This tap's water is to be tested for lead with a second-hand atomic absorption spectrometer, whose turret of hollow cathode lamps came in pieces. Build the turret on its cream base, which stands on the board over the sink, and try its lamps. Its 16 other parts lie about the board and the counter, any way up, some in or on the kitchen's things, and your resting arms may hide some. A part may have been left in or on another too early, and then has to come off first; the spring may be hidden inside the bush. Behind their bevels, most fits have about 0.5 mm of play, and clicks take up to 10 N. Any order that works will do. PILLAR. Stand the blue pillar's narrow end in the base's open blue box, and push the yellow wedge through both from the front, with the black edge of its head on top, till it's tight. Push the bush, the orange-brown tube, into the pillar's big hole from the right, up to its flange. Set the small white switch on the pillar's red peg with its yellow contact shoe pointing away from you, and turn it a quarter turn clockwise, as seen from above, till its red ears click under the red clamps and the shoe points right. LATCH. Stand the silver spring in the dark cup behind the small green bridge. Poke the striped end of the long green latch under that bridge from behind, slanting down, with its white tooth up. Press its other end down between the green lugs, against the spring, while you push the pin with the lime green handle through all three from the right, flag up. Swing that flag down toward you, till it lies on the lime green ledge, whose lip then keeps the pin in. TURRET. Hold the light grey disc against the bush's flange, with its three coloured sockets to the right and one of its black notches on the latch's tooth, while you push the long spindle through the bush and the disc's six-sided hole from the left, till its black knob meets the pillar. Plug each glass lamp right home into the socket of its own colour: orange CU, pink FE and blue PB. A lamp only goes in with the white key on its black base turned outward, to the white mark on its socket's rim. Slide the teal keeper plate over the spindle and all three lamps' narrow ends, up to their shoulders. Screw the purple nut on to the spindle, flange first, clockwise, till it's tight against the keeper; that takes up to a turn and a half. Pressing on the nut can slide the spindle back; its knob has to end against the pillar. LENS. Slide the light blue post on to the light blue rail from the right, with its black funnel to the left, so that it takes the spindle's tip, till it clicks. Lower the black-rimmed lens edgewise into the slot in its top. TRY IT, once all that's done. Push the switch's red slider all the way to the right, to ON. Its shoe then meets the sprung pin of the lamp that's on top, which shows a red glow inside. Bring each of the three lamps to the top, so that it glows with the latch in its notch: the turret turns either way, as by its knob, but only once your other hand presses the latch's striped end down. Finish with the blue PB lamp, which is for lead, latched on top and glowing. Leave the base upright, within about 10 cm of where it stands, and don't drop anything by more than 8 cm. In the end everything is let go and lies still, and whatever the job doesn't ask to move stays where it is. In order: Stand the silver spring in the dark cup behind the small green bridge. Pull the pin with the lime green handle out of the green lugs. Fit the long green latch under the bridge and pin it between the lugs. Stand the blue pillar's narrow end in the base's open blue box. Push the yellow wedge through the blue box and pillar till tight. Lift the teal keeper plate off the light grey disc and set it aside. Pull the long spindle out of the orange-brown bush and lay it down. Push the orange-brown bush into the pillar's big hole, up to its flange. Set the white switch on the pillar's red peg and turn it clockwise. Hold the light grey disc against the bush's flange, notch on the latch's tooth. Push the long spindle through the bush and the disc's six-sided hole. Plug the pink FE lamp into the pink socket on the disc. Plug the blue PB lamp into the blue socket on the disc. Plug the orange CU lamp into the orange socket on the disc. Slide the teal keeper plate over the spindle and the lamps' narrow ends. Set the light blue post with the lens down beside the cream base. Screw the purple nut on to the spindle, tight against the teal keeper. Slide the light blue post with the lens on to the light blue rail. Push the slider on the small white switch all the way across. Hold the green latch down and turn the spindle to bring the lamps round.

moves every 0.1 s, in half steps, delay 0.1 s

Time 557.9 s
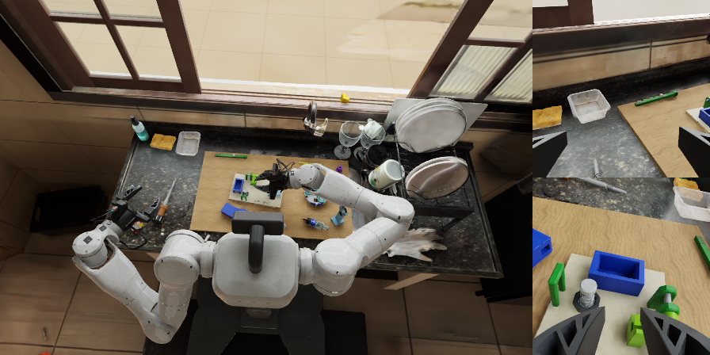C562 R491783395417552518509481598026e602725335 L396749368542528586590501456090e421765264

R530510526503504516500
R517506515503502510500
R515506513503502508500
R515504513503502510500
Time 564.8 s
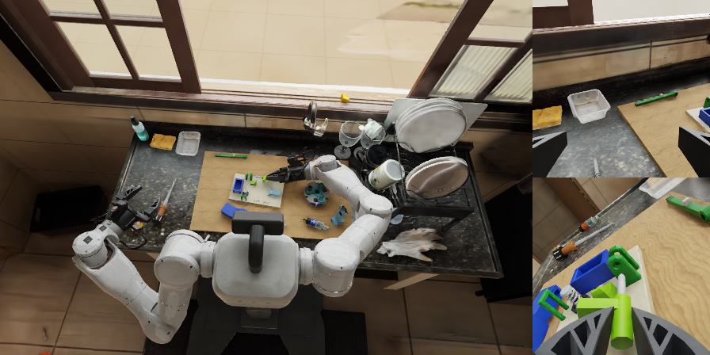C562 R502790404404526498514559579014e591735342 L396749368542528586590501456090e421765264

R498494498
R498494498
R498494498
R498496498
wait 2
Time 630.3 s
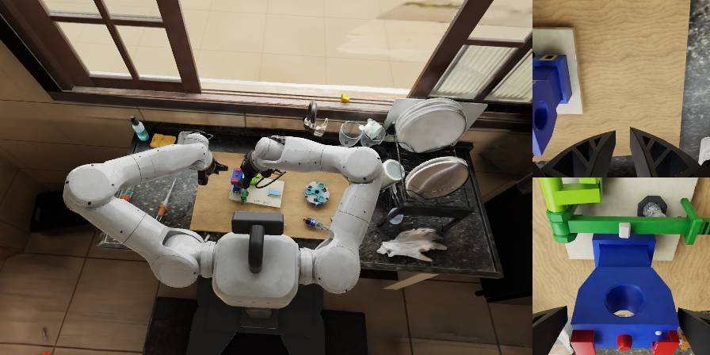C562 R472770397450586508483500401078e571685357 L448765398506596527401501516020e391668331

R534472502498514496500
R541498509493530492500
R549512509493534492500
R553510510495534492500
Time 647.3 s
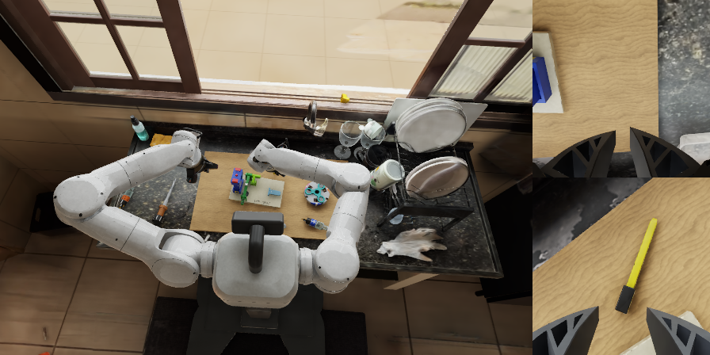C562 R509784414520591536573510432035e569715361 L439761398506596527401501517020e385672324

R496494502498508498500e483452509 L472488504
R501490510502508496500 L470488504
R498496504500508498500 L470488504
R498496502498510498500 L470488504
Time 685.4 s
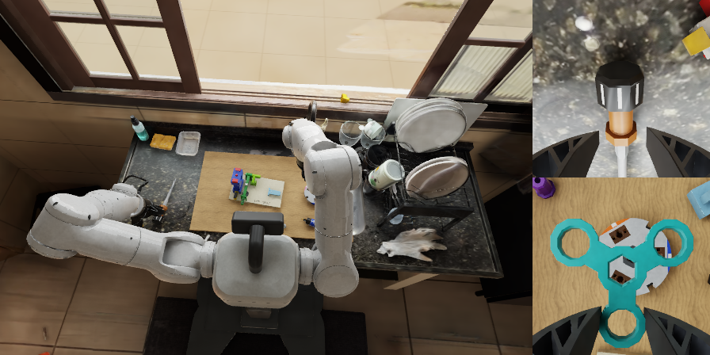C562 R542764395525597497492499400031e537650337 L390786363506596526402501520044e393654304

R465550543
R467554540
R469554538e499552548
R471556538498498502490e503556546
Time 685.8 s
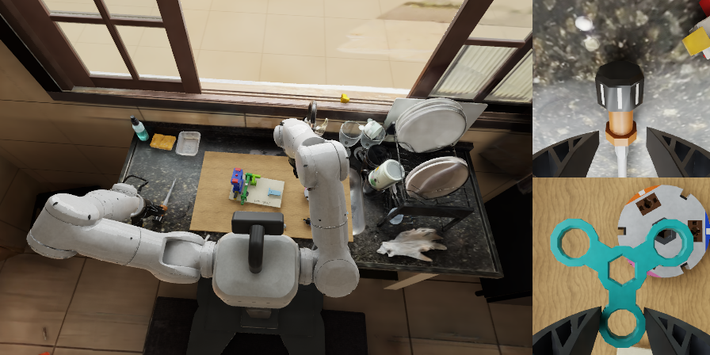C562 R535774404526597498494499400030e534660346 L390786363506596526402501520044e393654304

R471558536
R474556532
R483536521
R489528517
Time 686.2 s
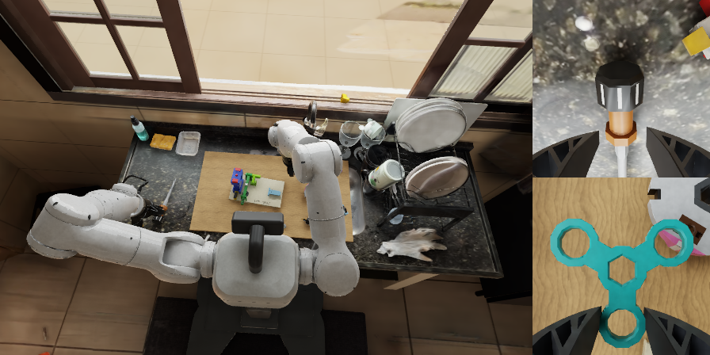C562 R530785410524597497495499400030e533670354 L390786363506596526402501520044e393654304

R489528517
R489530513e509530517
R491524511e513526515
R489518509
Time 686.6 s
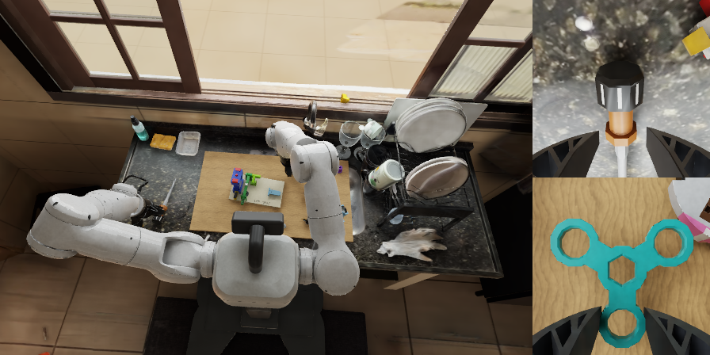C562 R529790413525597498495499400030e533676357 L390786363506596526402501520044e393654304

R490514507
R492512507
R494514504
R494512504
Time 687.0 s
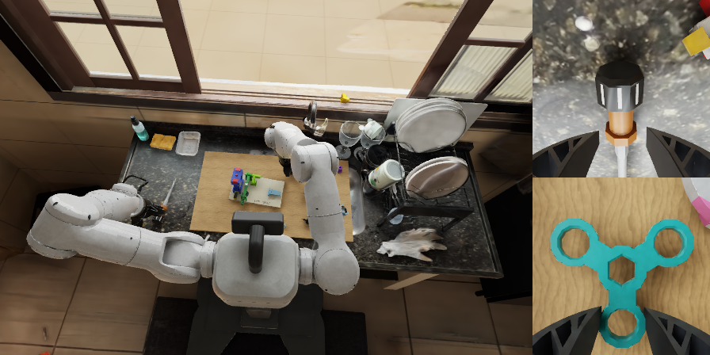C562 R527793415524597497495499400030e533679359 L390786363506596526402501520044e393654304

R496512506
R496508504e513512507
R498504502e514506505
R494500498
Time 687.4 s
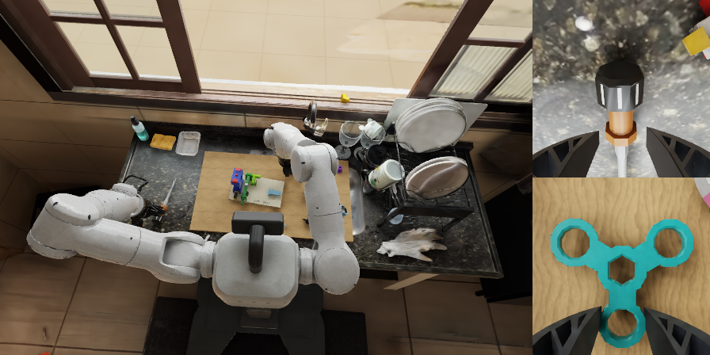C562 R527795416525597498495499400030e534682360 L390786363506596526402501520044e393654304

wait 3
R500506500
R500512500500500502490
R500514500
R498512502500500504490
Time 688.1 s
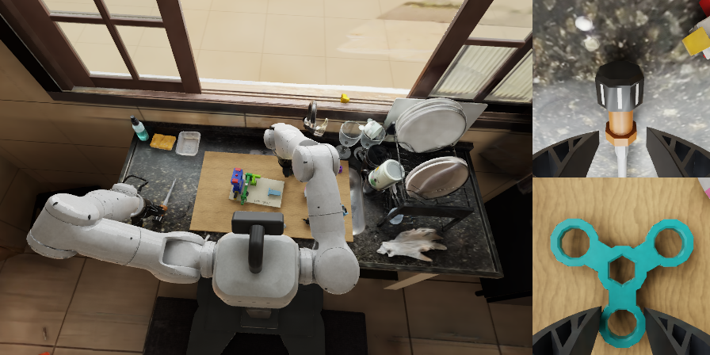C562 R527796416524597497495499400030e535683360 L390786363506596526402501520044e393654304

R498514500
R498512502
R498508500
Re510502501
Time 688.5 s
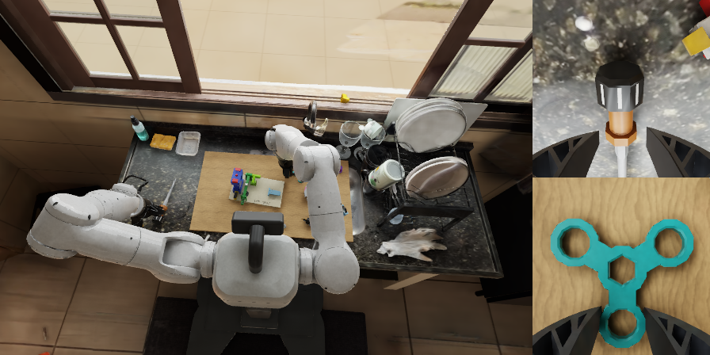C562 R527798416523597497495498400030e536684361 L390786363506596526402501520044e393654304

hold
hold
R498502500500500502514
R500502500500500502514
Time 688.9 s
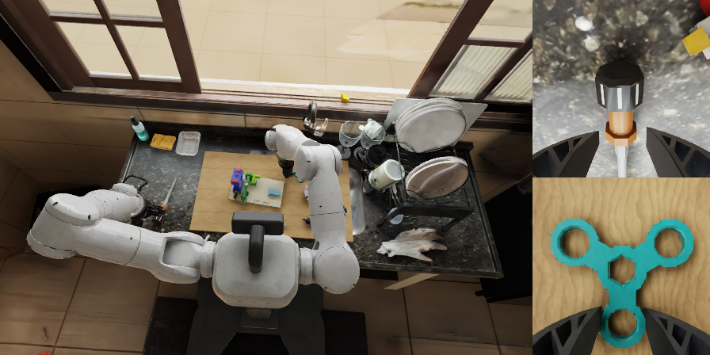C562 R527798416522597497495499400031e537684361 L390786363506596526402501520044e393654304

R500500500500500500512
hold
hold
hold
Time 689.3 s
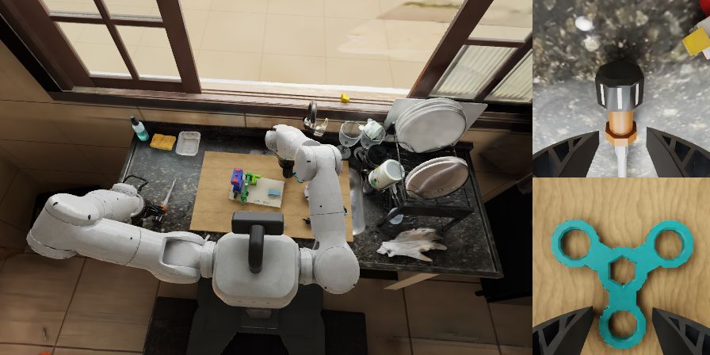C562 R527798416522597498495499400042e537684361 L390786363506596526402501520044e393654304

hold
R496484500
R492466501
R490454505
R490454503
R494472502
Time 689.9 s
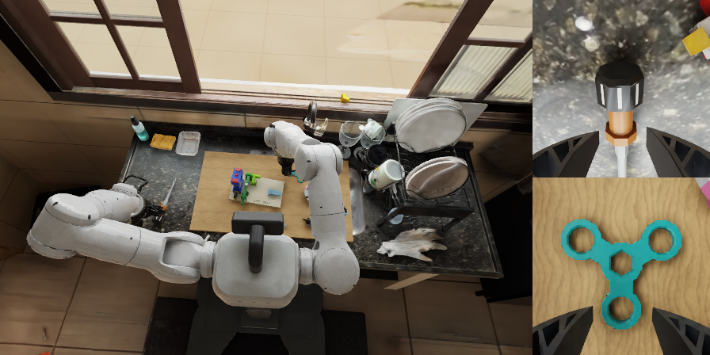C562 R525792416522598497495498400043e537681360 L390786363506596526402501520044e393654304

R498490502
hold
hold
L502512506494500502500
L503520510490500503500
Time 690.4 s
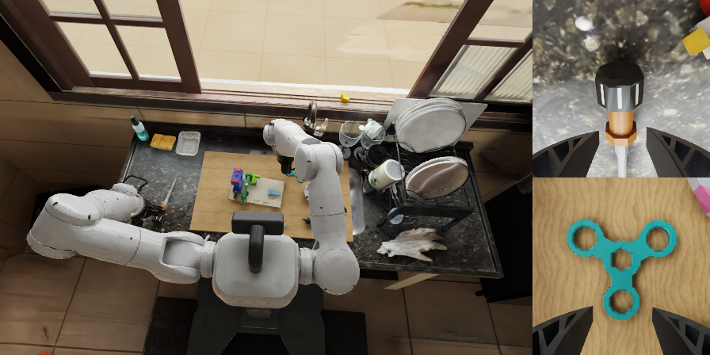C562 R525790416522598497495499400043e536679359 L390786364505597525402500520044e393655304

L509524513492500501500
L507522510492500503500
L507520508492500503500
L505518510492498501500
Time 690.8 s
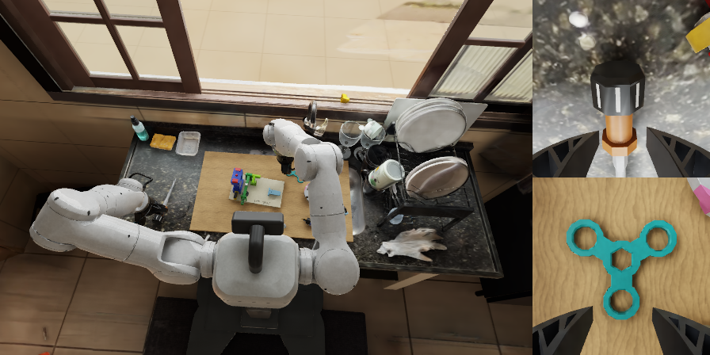C562 R525790416522598497495499400043e536679359 L391790366503598519402499520044e390658309

L504512506
L504512504
L502514500
L502514502
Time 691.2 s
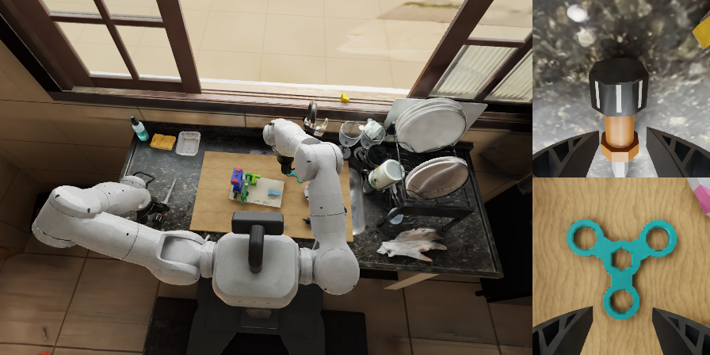C562 R525790416522598497495499400043e536679359 L391793367503599516402499519044e389661311

L502512502
L502512502
L502510502
L502508502
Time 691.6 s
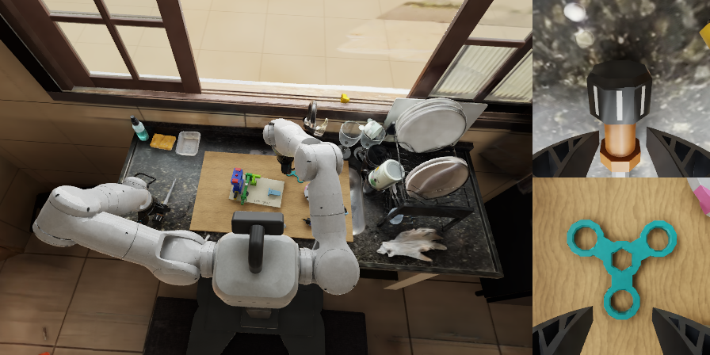C562 R525790416522597497495499400043e536679359 L391795367503599516402500519044e387663312

L502508502
L502508502
L502508504
L500508504
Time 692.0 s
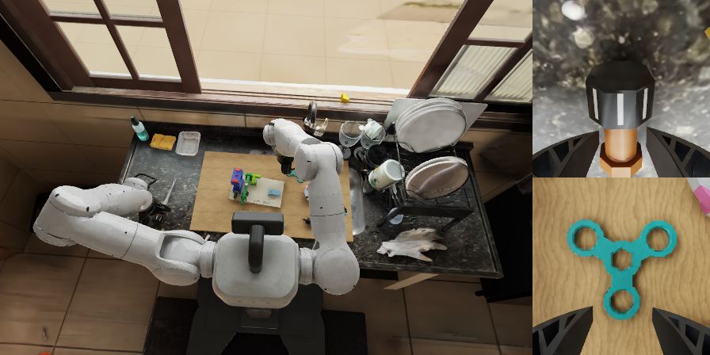C562 R525790416522597497495499400043e536679359 L391796367503599516402500519044e386664313

L500508502
L502508502
L502506502
L502506502
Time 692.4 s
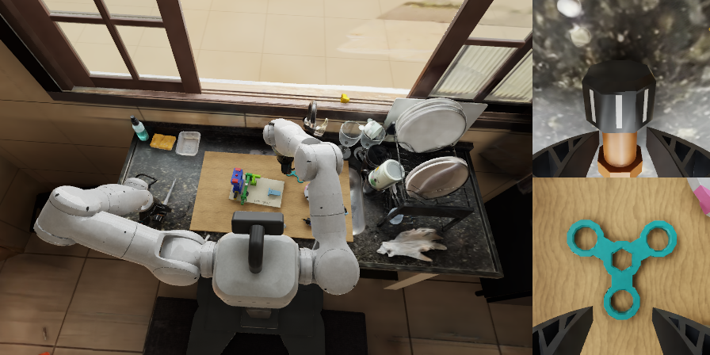C562 R525790416522597497495499400043e536679359 L391798367503599516402500519044e386665314

L502508502
L502508502
L502508502
L500504502502500500460
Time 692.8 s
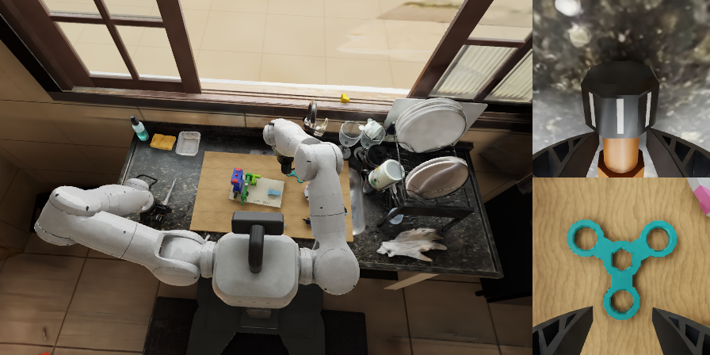C562 R525790416522597497495499400043e536679359 L391799368503599516402500519044e385666314

L502502502502502500460
L500500498500500500470
L502500500500500500478
L502500500500500500478
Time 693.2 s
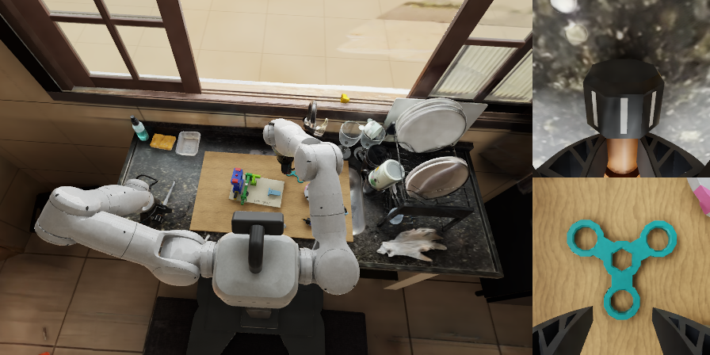C562 R525790416522597497495499400043e536679359 L391799368503599517402499520023e385667314

L502500500500500500478
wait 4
L502498502508500497490
L502496504518500497490
L503498508512500497490
L503498514
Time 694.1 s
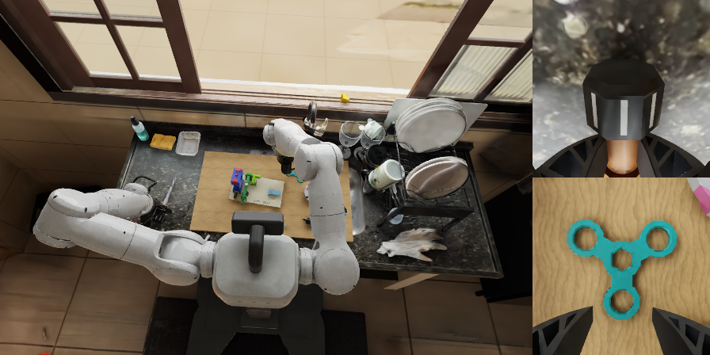C562 R525790416522597497495499400043e536679359 L392799369504597524402499520024e385666312

L503500516
L503500516
L501500516
L501500518
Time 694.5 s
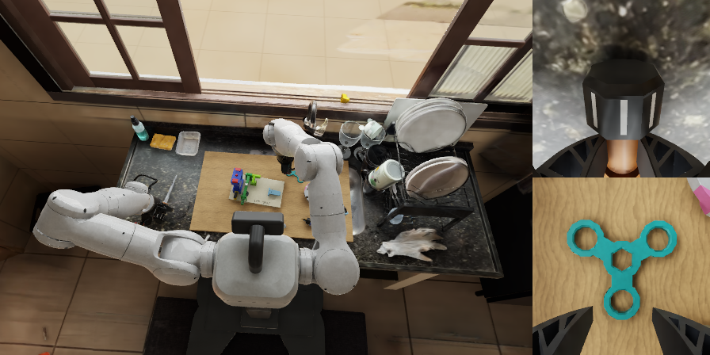C562 R525790416522597497495499400043e536679359 L392799371504597524402500520024e384668313

L501502516
L503502514
L503500514
L503500512
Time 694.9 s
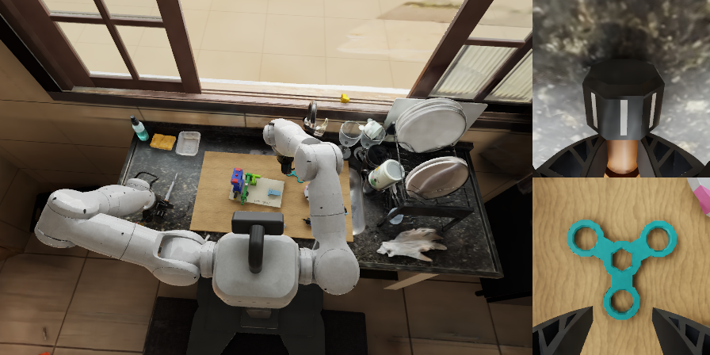C562 R525790416522597497495499400043e536679359 L393799374504597525402499520024e383669313

L501500512
L501500510
L501500510
L501500508
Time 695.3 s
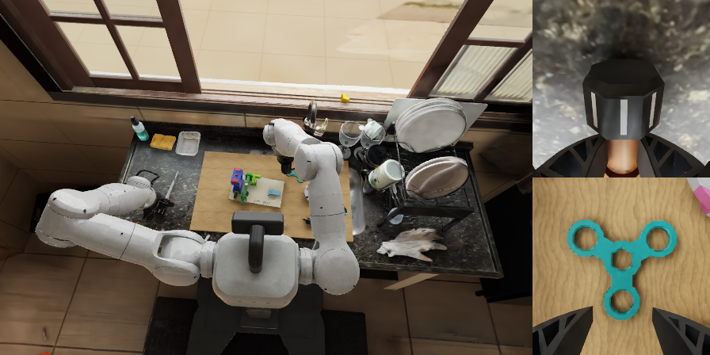C562 R525790416522597497495499400043e536679359 L393799376504597524402499520024e383670314

L501500510
L501500508
L500500506
L500502506
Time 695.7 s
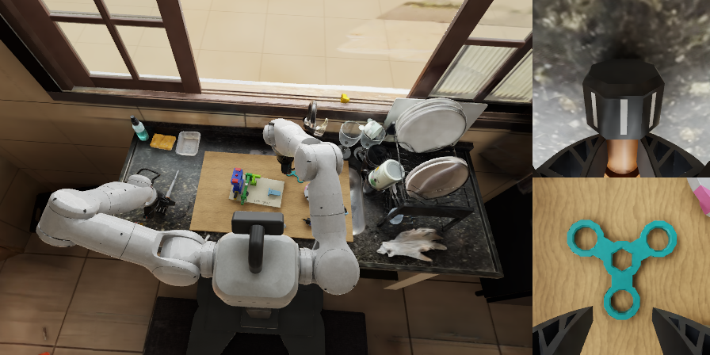C562 R525790416522597497495499400043e536679359 L394799378504597525402499520024e382671314

L501500508
L501500508
L501500508
L501500508
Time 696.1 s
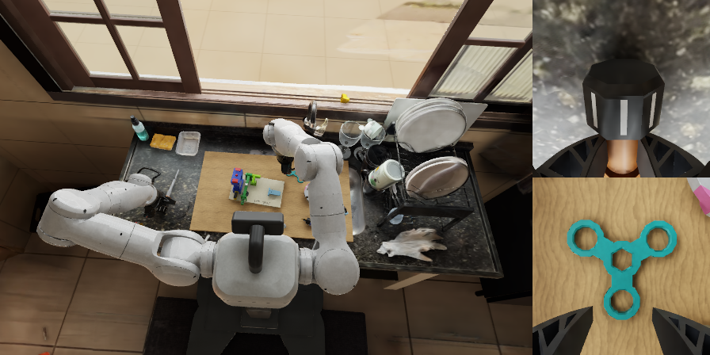C562 R525790416522597497495499400043e536679359 L394799379504597524402499520024e382672315

L501500508
L501500508
L498500506
hold
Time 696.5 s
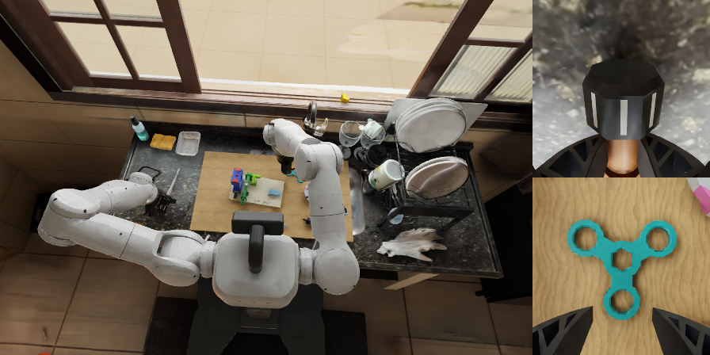C562 R525790416522597497495499400043e536679359 L394799380504597525402499520024e382672315

hold
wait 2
L500500494
L499500486498500500490
L497502482
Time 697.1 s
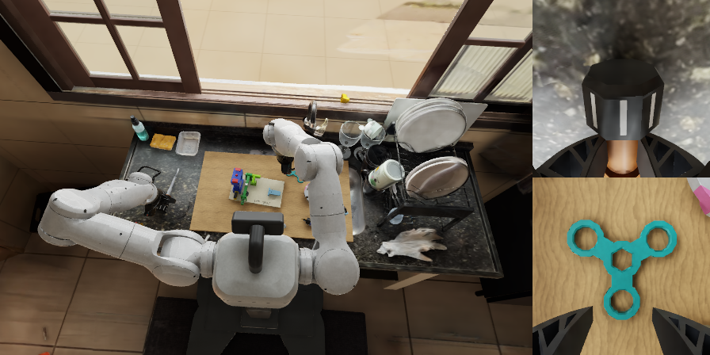C562 R525790416522597497495499400043e536679359 L394799380504597525402499519024e382672315

L497500484
L497500484
L497500484496500500490
L497500486
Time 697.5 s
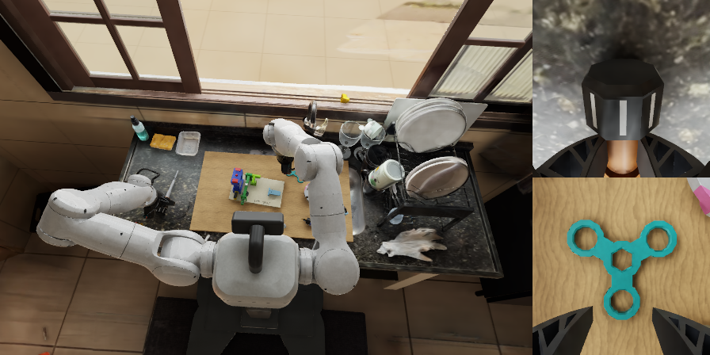C562 R525790416522597497495499400043e536679359 L393799377504597524402500519024e382671314

L497500490
L497500490
L499500490
L499500490
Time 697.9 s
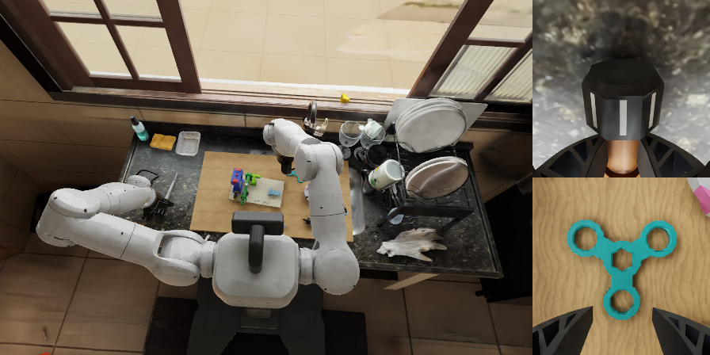C562 R525790416522597497495499400043e536679359 L393799375504597523402500519024e383670314

L499500492
L497500490
L497500490498502502490
L497500490
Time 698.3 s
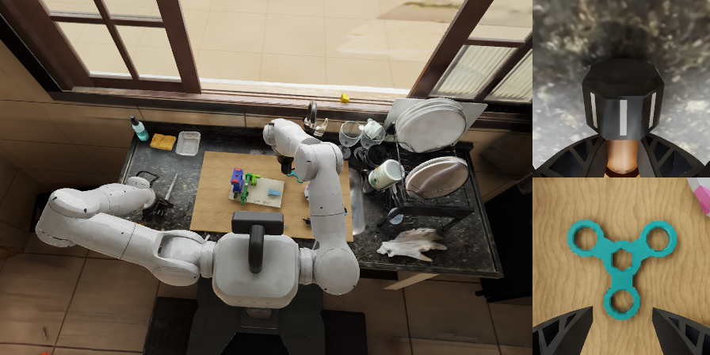C562 R525790416522597497495499400043e536679359 L393799374504597522402500519024e383669314

L497500490
L497500490
L497500490
L497500492498500500490
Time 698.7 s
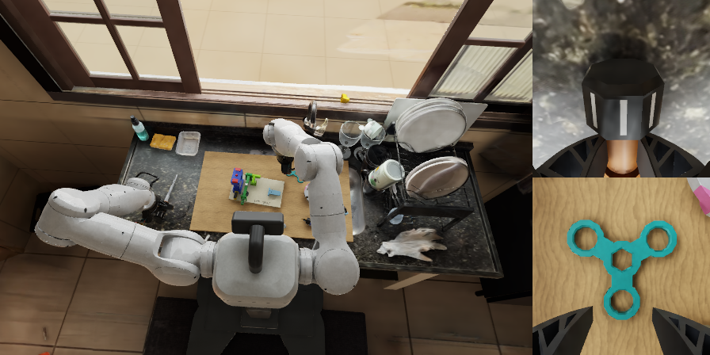C562 R525790416522597497495499400043e536679359 L392799373504597522402499520024e384669314

L497500492
L500500494
L500500496
L500500498
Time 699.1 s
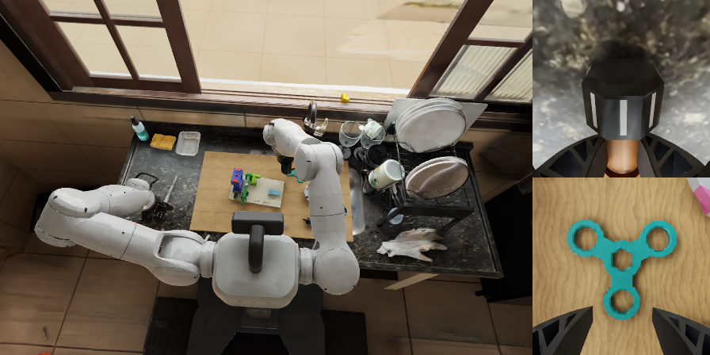C562 R525790416522597497495499400043e536679359 L392799372504598521402499520024e384668314

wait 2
L500500504
L501500508
L501500512
L501500512
L503500512
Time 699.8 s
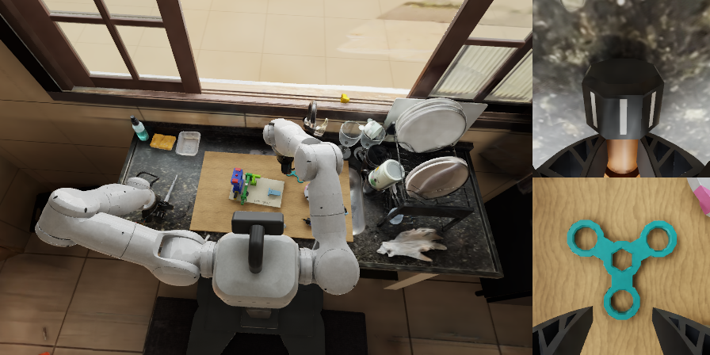C562 R525790416522597497495499400043e536679359 L392799373504598521402499520024e384669314

L503500510
L501500508
L501500508
L501500510
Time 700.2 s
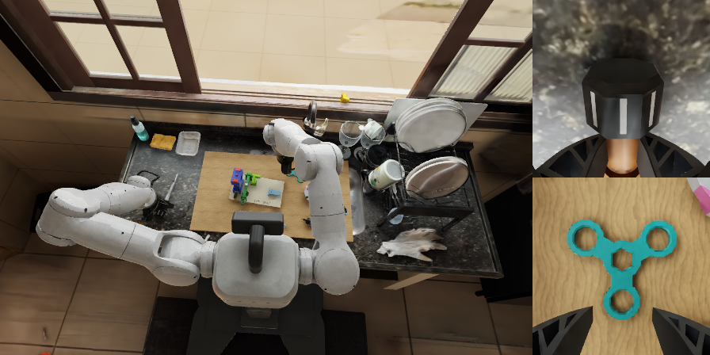C562 R525790416522597497495499400043e536679359 L393799374504598521402499520024e383669314

L501500510
L501502510
L501502508
L501500508
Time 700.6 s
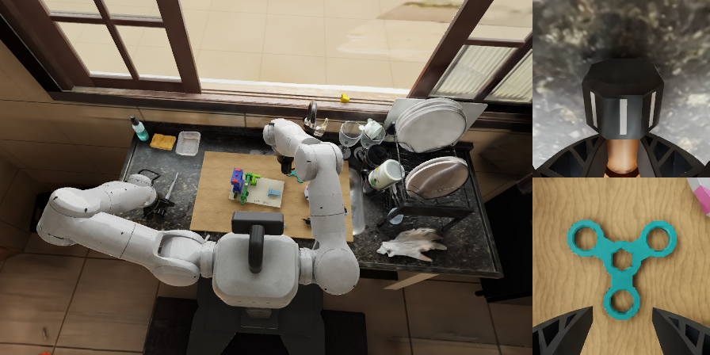C562 R525790416522597497495499400043e536679359 L393799376504598521402499520024e383670315

L501500508
L501500510
L501500508
L501500508
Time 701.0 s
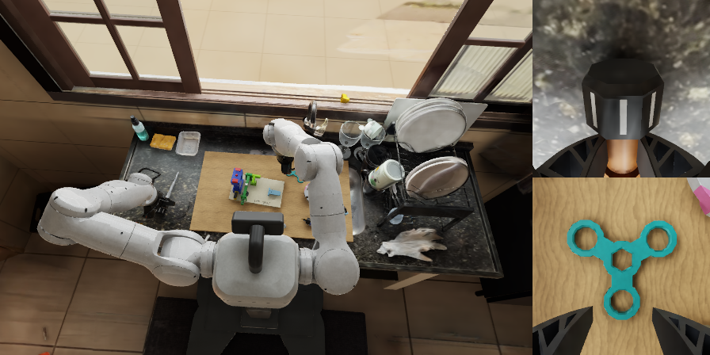C562 R525790416522597497495499400043e536679359 L393799377504598521402499520024e383671315

L500500504
hold
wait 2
L500488502
L500476502
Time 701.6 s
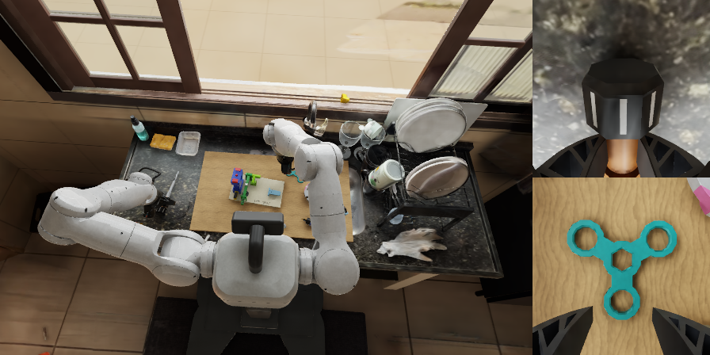C562 R525790416522597497495499400043e536679359 L393799377504598521402499520024e383671315

L500468502
L498468502
L502468504500498498490
L504468506500496496490
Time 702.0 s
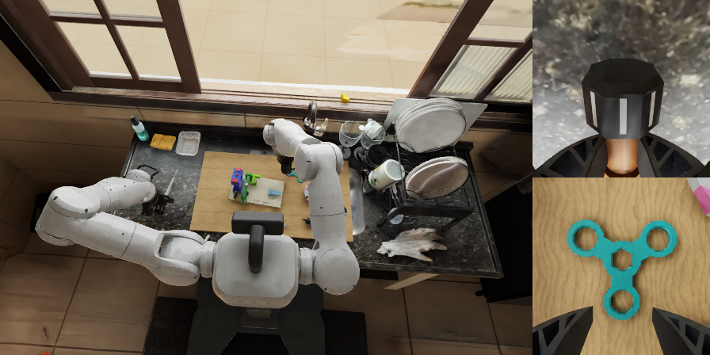C562 R525790416522597497495499400043e536679359 L393794377504598521402500519024e385667314

L506468506500496494490
L504474504
L509476507499492490490
L517478509499486484490
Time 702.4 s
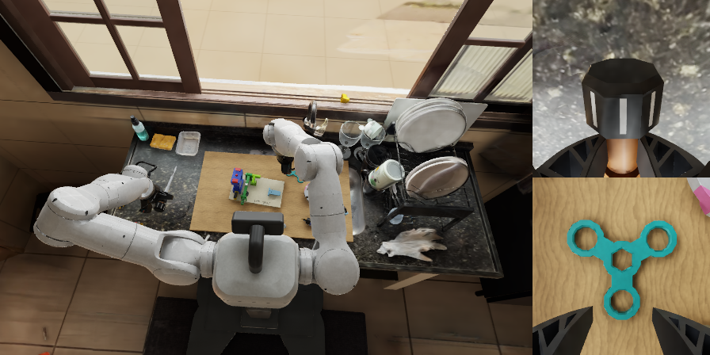C562 R525790416522597497495499400043e536679359 L395789378508598520401504516024e386664312

L515478513499484482490
Re512500501 L511484509499490488490
Re512500501 L511484511501490488490
R498502496 L519480511501486482490
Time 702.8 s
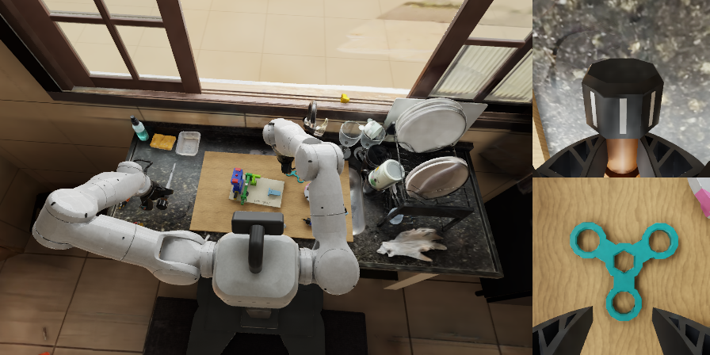C562 R525790416523597498495499400043e537679359 L398785379516597520401515507024e386664311

L519478513501484480490
L511486509499490488490
L513486509501490488490
L519482511501486482490
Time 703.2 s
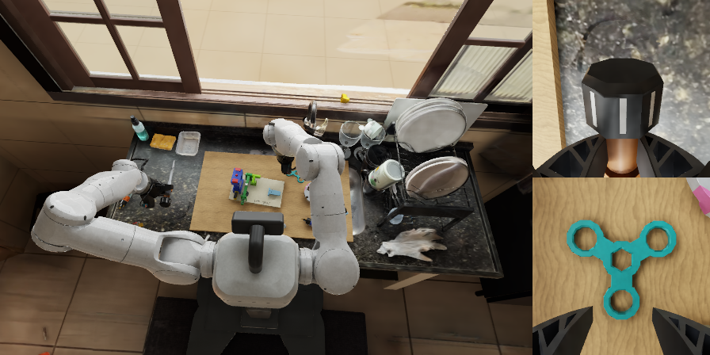C562 R525790416522597497495499400043e537679359 L401782381525595521403526498024e385664309

L521478511501484480490
L511486509501490488490
L513486509503490488490
L519482511503486482490
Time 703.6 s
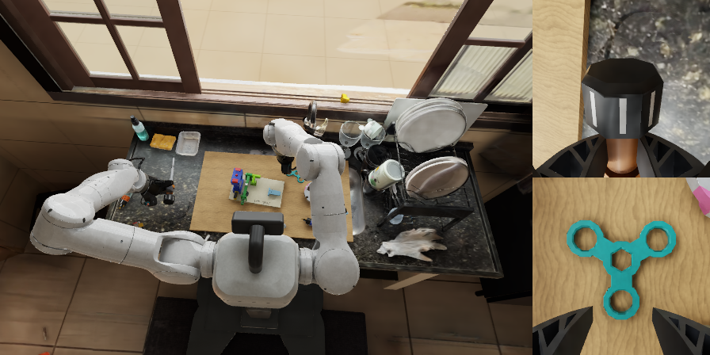C562 R525790416522597497495499400043e538679359 L405779383533591524407536489024e385665308

L523478510505484480490
L521480511505484480490
L523480510504484478490
L523480512505484480490
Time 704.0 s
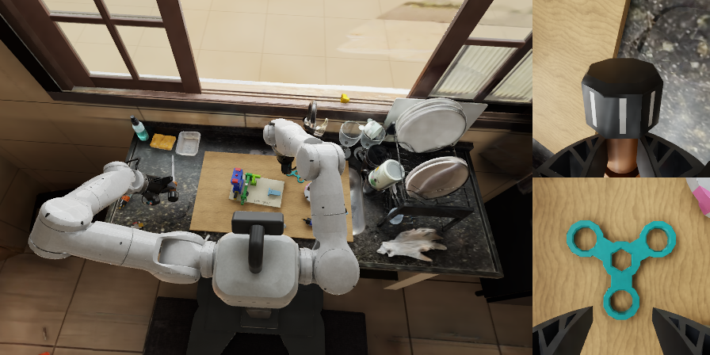C562 R525790416522597497495499400043e538679359 L409775384543585530415549480024e384665306

L523480512507484479490
L525480510506482477490
L523484508507484479490
L523484510507484481490
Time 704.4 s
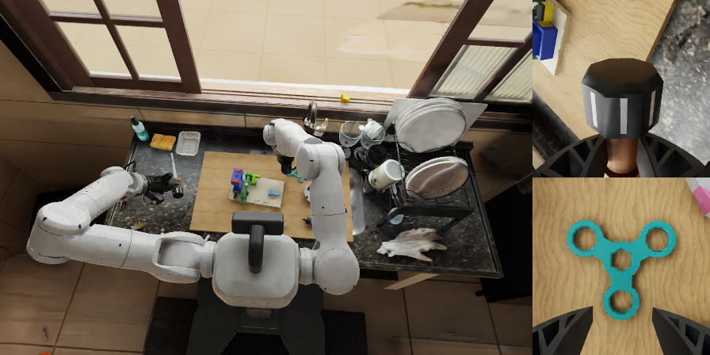C562 R525790416522597497495499400043e538679359 L413772387550577539427562472024e384666303

L525482510509482479490
L523484508509484481490
R494488500500502502500 L516490505505490486490
R490478499 L514490505503494490490
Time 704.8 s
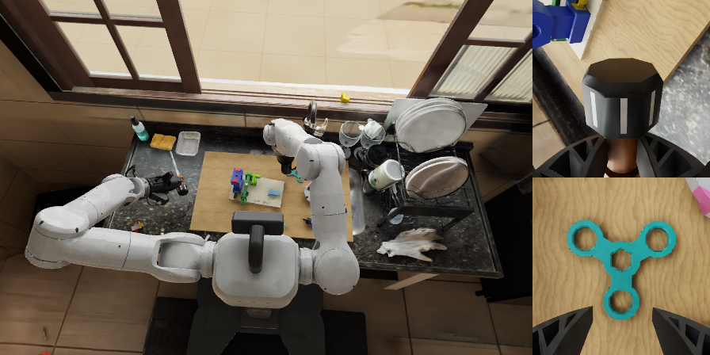C562 R525790416522598497494499400043e538679359 L417769389554568549439572468024e383666301

R488470497500502504500 L512492505505494492490
R488470497 L512492505505494492490
R490470497500502504500 L512492503503492490490
R488470497 L510492505505492490490
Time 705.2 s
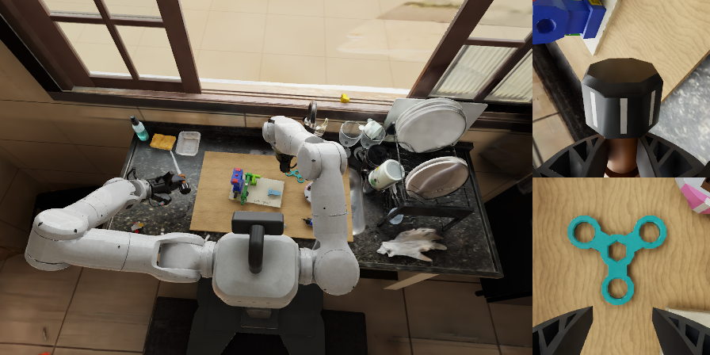C562 R522785415520598497493499400043e538676358 L419768389556564553445576467024e382667300

R488468497498502504500 L510492505505494492490
R492478499 L508494503504496494490
R490480501500504506500 L510494503504496494490
R484476497501506508500 L510494503504494494490
